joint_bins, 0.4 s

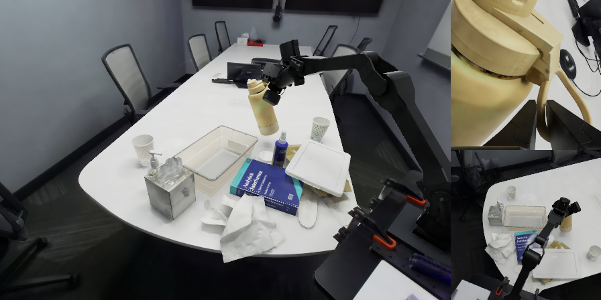R joints -12 141 123 -15 10 -50, 656 -167 296, 78 -34 -53, 19 -69 70, 5. Camera 70 572 602, 63 -53 -57, -63 -77 3

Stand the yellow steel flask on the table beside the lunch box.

126 134 120 143 129 129 0
